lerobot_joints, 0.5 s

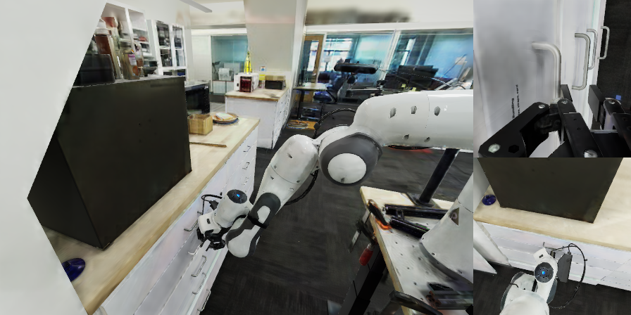R joints -5 96 2 -61 -3 182 -91, 715 -37 -259, 41 0 -91, -91 2 -41, 25. Camera 420 471 469, 27 -85 -45, -95 -32 3
{"j1.pos": -5.0, "j2.pos": 95.6, "j3.pos": 2.0, "j4.pos": -61.0, "j5.pos": -3.1, "j6.pos": 182.1, "j7.pos": -91.4, "grip.pos": 29}

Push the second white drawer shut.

{"j1.pos": -5.0, "j2.pos": 96.6, "j3.pos": 2.1, "j4.pos": -59.0, "j5.pos": -3.2, "j6.pos": 181.4, "j7.pos": -91.5, "grip.pos": 29}
